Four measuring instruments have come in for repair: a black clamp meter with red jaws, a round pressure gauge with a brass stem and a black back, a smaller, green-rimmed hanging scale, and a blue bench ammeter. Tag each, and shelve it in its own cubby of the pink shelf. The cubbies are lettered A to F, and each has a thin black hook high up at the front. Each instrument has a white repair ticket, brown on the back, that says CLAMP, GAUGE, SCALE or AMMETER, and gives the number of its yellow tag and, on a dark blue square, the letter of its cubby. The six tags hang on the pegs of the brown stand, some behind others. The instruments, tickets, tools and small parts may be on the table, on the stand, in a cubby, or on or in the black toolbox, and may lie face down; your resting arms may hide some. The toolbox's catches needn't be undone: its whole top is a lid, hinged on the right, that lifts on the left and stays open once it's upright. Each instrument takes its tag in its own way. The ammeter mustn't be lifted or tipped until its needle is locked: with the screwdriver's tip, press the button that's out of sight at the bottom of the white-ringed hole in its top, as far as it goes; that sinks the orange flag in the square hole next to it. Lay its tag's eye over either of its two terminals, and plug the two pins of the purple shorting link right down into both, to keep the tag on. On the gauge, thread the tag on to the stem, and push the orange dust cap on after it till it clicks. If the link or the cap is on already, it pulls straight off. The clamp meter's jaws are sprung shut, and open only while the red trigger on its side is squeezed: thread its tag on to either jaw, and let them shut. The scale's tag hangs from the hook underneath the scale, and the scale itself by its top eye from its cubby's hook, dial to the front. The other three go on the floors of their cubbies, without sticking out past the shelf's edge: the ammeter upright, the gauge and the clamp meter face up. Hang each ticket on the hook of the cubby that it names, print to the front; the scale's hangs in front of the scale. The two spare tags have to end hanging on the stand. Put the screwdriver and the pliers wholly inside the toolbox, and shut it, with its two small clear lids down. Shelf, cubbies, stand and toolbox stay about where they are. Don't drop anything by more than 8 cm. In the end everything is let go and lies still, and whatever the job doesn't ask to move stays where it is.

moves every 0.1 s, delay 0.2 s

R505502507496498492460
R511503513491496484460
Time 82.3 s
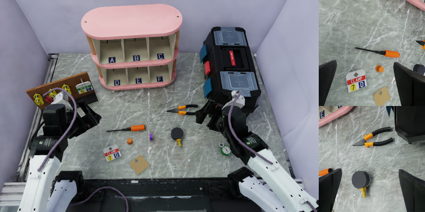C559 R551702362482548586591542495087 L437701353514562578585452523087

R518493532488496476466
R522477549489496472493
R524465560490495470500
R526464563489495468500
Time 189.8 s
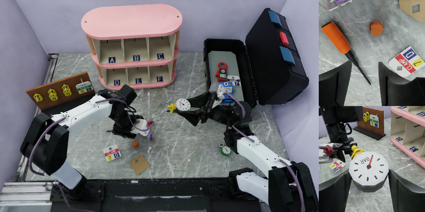C559 R523682359408491539538510592054 L472725349534594491463504407039

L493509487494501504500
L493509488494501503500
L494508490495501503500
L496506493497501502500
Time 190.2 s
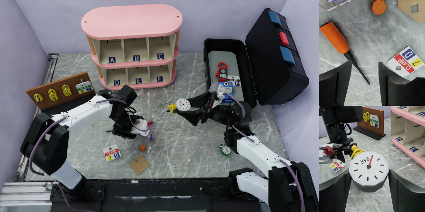C559 R523682359408491539538510592054 L472725348532594489463502407039

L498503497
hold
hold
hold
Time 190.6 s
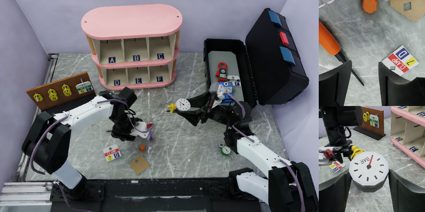C559 R523682359408491539538510592054 L471727346530594486463498407039

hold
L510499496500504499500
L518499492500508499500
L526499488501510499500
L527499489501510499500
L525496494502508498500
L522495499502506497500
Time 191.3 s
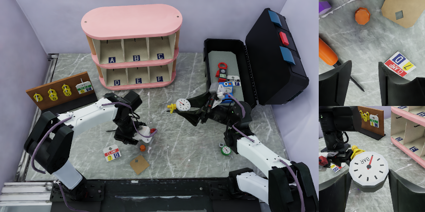C559 R523682359408491539538510592054 L476728341527594482454496411039

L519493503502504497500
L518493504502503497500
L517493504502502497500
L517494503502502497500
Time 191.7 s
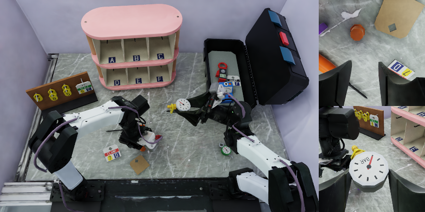C559 R523682359408491539538510592054 L480729339526594480448496415039

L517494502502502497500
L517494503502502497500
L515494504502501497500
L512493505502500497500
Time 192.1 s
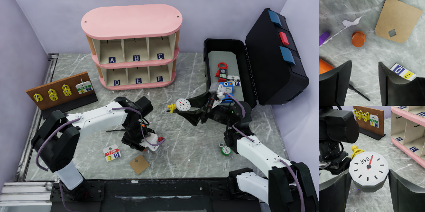C559 R523682359408491539538510592054 L482729337525594479445496417039

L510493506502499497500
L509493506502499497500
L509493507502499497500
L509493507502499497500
